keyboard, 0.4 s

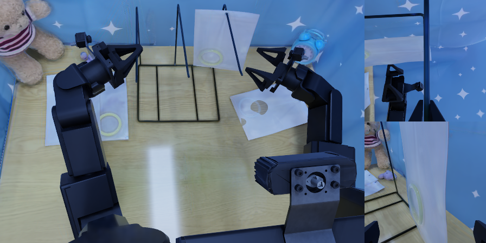R 269 645 489, -87 2 50, 50 0 87, 79. L -55 534 417, 78 -5 62, 1 -100 -9, 5. Camera 810, 8 91 41, 100 -9 0

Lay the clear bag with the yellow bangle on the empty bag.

R> a25 r1 w14 q2 L> x5
